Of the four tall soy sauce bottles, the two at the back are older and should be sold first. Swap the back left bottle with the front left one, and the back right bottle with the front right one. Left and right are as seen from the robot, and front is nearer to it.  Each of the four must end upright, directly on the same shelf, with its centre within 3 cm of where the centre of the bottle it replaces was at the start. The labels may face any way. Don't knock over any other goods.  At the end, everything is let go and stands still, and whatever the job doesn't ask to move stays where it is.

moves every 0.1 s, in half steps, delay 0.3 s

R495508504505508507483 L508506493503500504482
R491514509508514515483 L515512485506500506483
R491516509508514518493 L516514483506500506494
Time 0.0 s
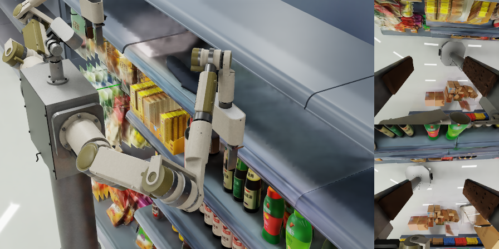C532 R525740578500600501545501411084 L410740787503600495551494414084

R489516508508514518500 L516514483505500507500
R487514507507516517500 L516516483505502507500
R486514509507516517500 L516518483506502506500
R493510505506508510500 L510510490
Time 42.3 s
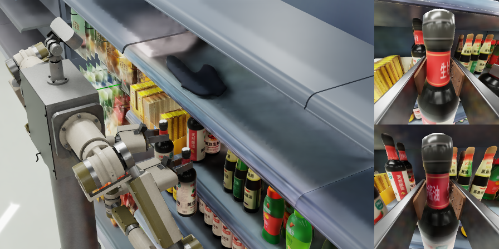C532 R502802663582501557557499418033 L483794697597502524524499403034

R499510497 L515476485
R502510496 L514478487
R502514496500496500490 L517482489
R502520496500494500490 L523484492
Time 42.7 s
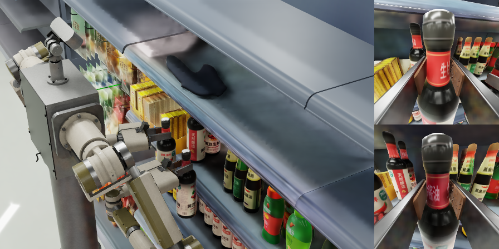C532 R502804663580501559559500420033 L485790695597502525525499403034

R503522495500494500490 L524482493
R503520495501494498490 L520484493
R502516496 L523490494
R502514496500496500490 L527496496
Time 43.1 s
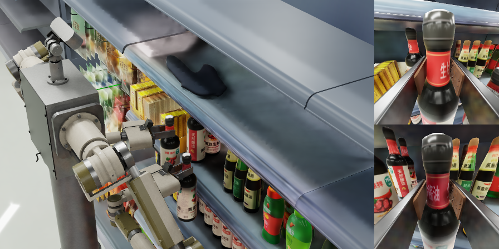C532 R502808662578502562562499422033 L490787693597502525525499403034

R502512496 L529498497
R502512496500496500490 L530498498
R501512498 L530498500
R502510496 L528498499
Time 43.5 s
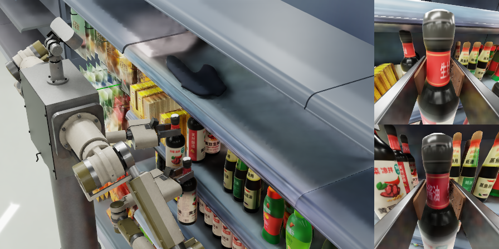C532 R503811661576501565565500424033 L495786693597502525525500403034

R501506498500498500490 L528498499
R501504498 L530496500
R501506498500498500490 L530496500
R500504500 L530498500
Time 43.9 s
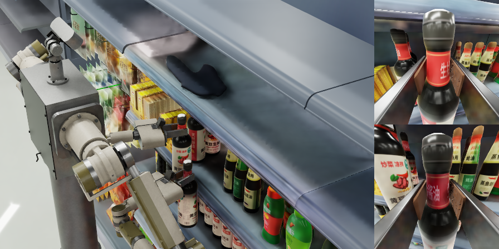C532 R503813661575501566566500425033 L501786693597502525525500403034

R501506498500498500490 L530498500
R501506498 L529496502
R501504498 L529496502
R500504500501498498490 L529498502
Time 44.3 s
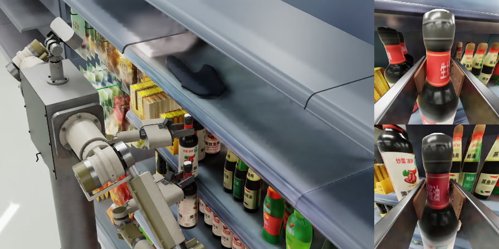C532 R503815661574502567567500426033 L507785693597502525525500403034

R500506500 L530498500
L516498500
R501500498 L516498500500502500490
R501500498500498500490 L524500502
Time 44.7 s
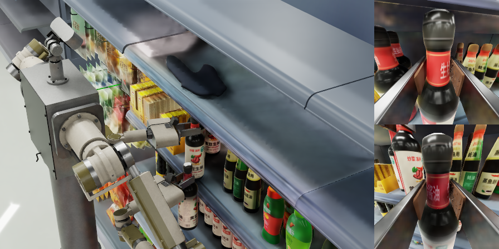C532 R503816660573501568568500427033 L513785694597502525525500403034

R500502500 L529498502
R500502500 L529498502
R500502500 L529498502
L529498502
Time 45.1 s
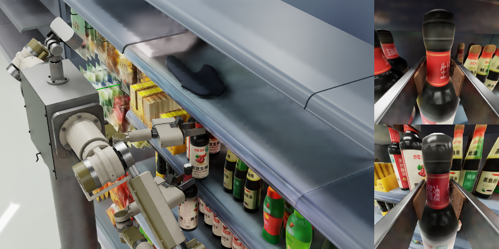C532 R503817660573501569569500427033 L517785694597502524524500403034

L529498502
L529498502
L529498502
L529498502
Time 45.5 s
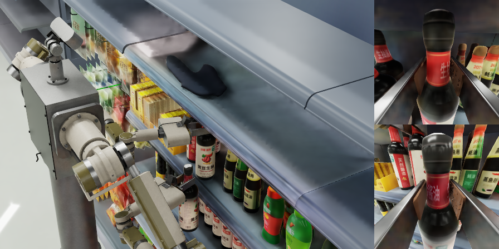C532 R503817660573501568568499427033 L523785695597502524524500403034

L529500502
L529498502500502500490
L530498503
L530498503
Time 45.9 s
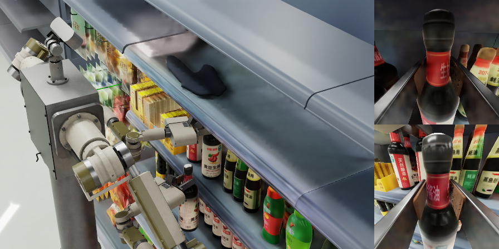C532 R503817660573501569569500427033 L529785695597502524524500403034

L527498501
L516498500
L515498501
L520500502
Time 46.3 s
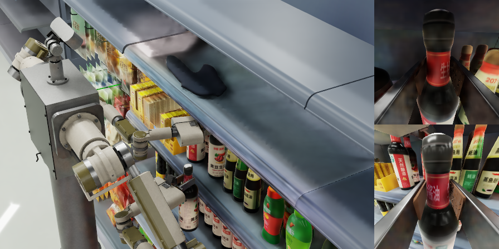C532 R503817660573501569569500427033 L535785696597502524524500403034

L520498502
L518498501
L515498501
L513498500
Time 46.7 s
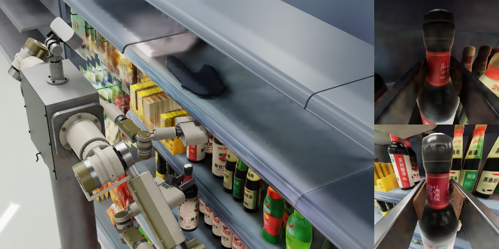C532 R503817660573501569569500427033 L539785696597502524524500403034

L513498500
L513500500
L512500499
L509498500
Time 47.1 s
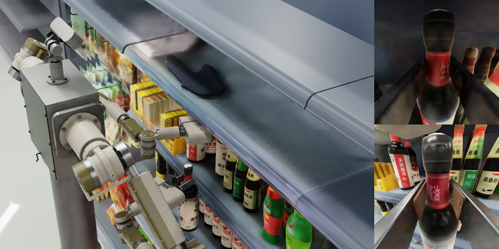C532 R503817660573501569569500427033 L542785696597502524524500403034

L506498501
L506500501
L509500500
L507500499
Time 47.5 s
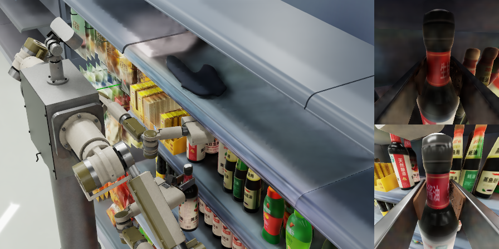C532 R503817660573501569569500427033 L543784696597502523523500403034

L505500498
L504500500
L506498501
L504502500
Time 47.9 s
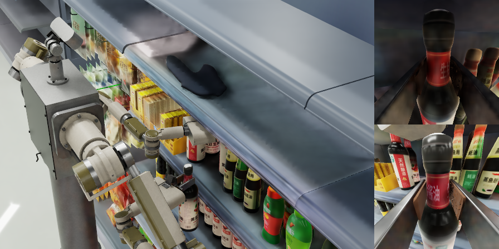C532 R503817660573501569569500427033 L545785696597502524524500403034

hold
L500504500
L500504500
L500506500
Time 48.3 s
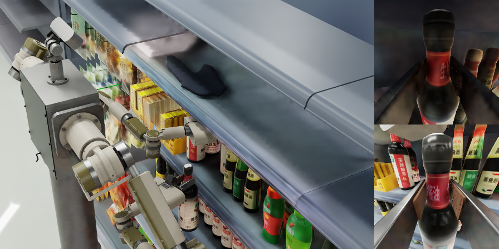C532 R503817660573501569569500427033 L546785696597502523523500403034

L500506500
L500504500
L500504500
L500504500
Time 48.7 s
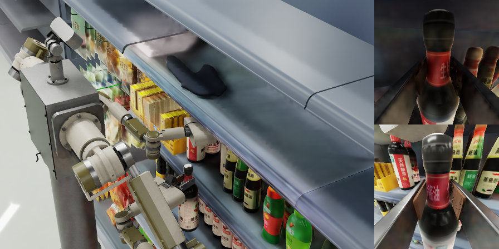C532 R503817660573501569569500427033 L545785696597501523523500403034

hold
hold
hold
hold
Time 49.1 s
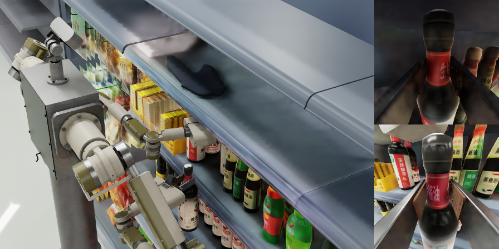C532 R503817660573501569569500427033 L545785696597501523523500403034

L500502500500502500534
L500500500500502500534
L500500500500500500525
hold
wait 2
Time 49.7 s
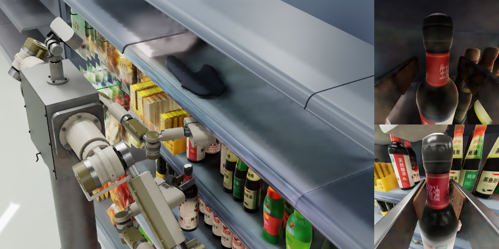C532 R503817660573501569569500427033 L545785696597500522522500403067

hold
L488502501
L476502498500498500500
L471504498
L472504496500498500500
L473504499500496500500
L472502496
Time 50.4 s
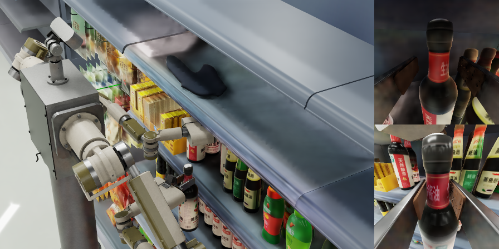C532 R503817660573501569569500427033 L542785695597500523523499403067

L472502496500498500500
L471502498
L471502495500498500500
L476502498
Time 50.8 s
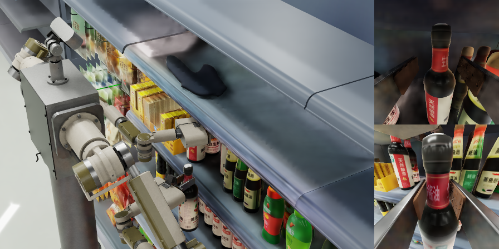C532 R503817660573501569569500427033 L536785695597500525525499403067

L477502497500498500500
L474502497502496501500
L472502496
L472502496500498500500
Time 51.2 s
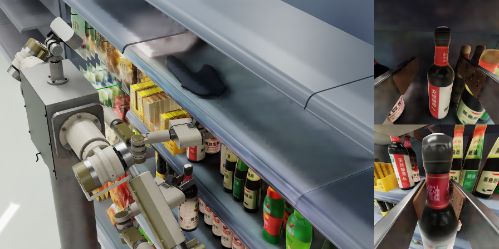C532 R503817660573501569569500427033 L531785695596500527527499404067

L472500496
L471500498499496502500
L471502498
L472502496500498500500
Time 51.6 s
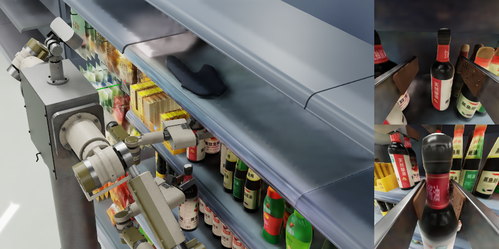C532 R503817660573501569569500427033 L525785694596500529529500404067

L470502497500496500500
L470502497
L472500496500498500500
L473500499500496500500
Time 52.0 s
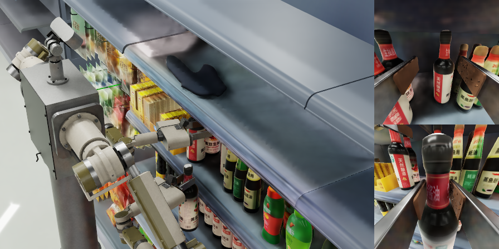C532 R503817660573501569569500427033 L519786694595500532532500405067

L471502498
L471502498500496500500
L470500500
L471500498500498500500
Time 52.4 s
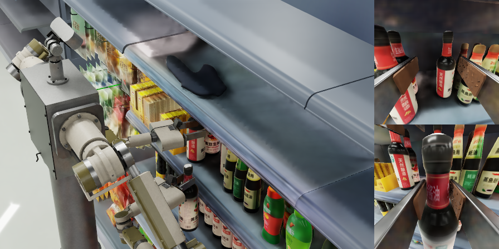C532 R503817660573501569569500427033 L513785693594500534534500406067

L472502501498496499500
L472502501
L472502501500498500500
L471502503500496500500
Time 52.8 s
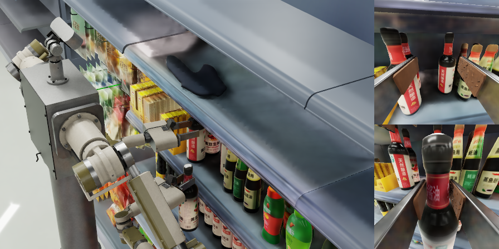C532 R503817660573501569569500427033 L507785694593500536536499407067

L471502503
L471502503
L483502502
L484508505
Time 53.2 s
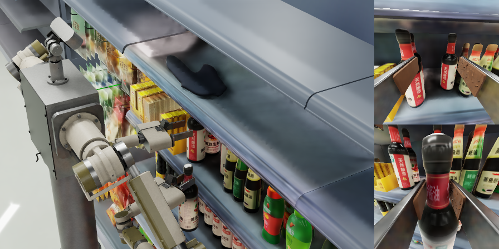C532 R503817660573501569569500427033 L501785694592500538538499408067

L477510508
L479510509
L481512510501504503500
L480514512502506501500
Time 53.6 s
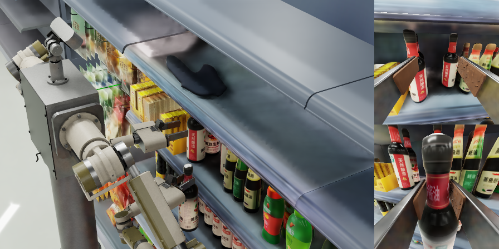C532 R503817660573501569569500427033 L496787695592500539539499408067

L478516515500506500500
L482514513
L485514515500504500500
L485514515
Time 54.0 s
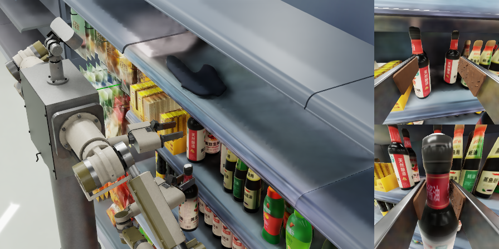C532 R503817660573501569569500427033 L492789697594500535535500406067

L483518518500504500500
L482518517
L481518519502504501500
R497490505 L485514515
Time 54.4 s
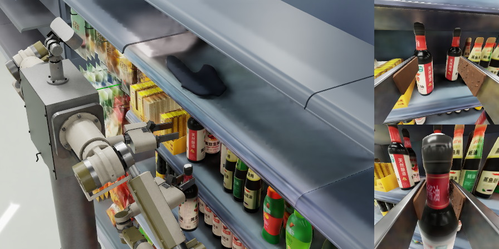C532 R503817660573501569569500427033 L489792700595500532532500405067

R494480511 L490512515500502500500
R493474512500504500490 L492510511
R492474511 L492510511500502500500
R491476513 L490510510
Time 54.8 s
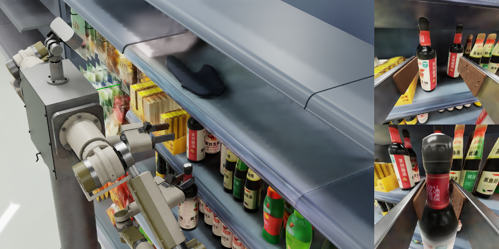C532 R503815661573501569569500427033 L486795703595500530530500405067

R492476514502502501490 L493508510500502500500
R493476512500504500490 L494506506
R492474514 L494504506
R492474514500504500490 L495504504
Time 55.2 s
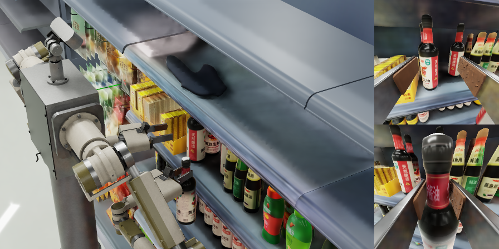C532 R501810664575501567567500425033 L484797705596500529529500404067

R492474514 L497504505500502500500
R490474515500502500490 L496504507
R493484508 L497504505
R495484509502502501490 L496504503
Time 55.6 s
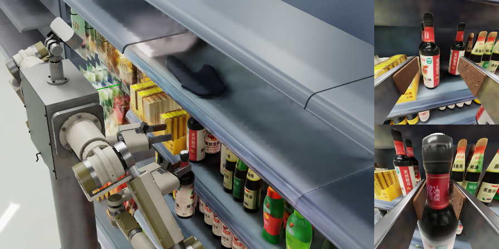C532 R500805666576501565565499424033 L483797706596500528528500404067

R496480512 L496504503
R494476515500502500490 L497504505
R494476515500504500490 L497504505
R491474516 L494504506
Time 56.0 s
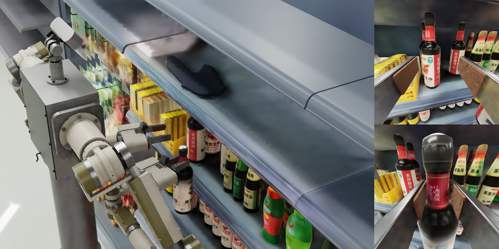C532 R499801668577501564564500423033 L483798707596500528528500404067

R491474516500502500490 L495504504500502500500
R496482512 L498504504
R498482512 L497504505
R499478515502502501490 L494504506
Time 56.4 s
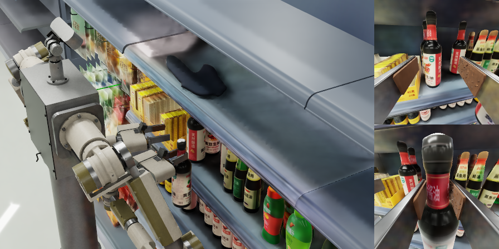C532 R497796671579501562562499421033 L482799708596500527527500404067

R497476519 L493506508
R496476520 L494506506
R498476520500502500490 L494506506
R500482513 L497504505
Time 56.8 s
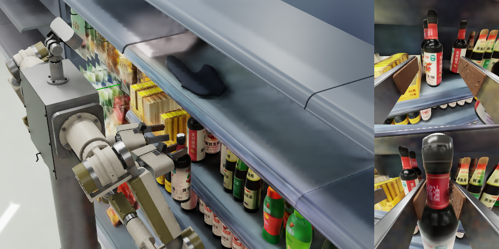C532 R497792674580501561561500420033 L481800709596500527527500404067

R502484517 L493506508500502500500
R506486522 L491510513
R507484524 L489512517
R506486519 L491510513
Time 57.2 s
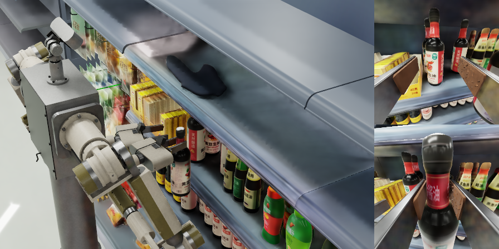C532 R497788677580502560560500420033 L480801711596500526526500404067

R509492521 L490512515502502501500
R513496523 L486514517
R516498525 L484516521
R516498525 L484516521
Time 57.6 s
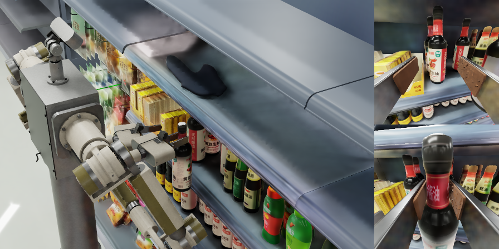C532 R499786682580502560560500420033 L478803714597500525525500403067

R514498525 L486514522
R514496524 L486514522500502500500
R516496525 L484514521
R516496525 L484516521
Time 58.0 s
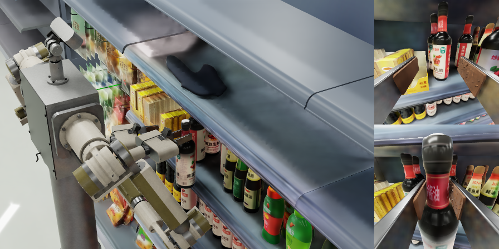C532 R502786687580502560560500420033 L475806718597500525525500403067

R516498525 L485516519
R517496523 L486516522
R517496523 L486516522
R517498523 L484514521
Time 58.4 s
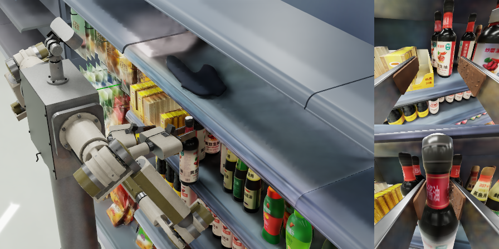C532 R506786692580501560560500420033 L472809722597500524524500403067

R517498523 L485514519
R517498523501498498490 L487514520
R515498522 L488512518
R512500516 L491510513
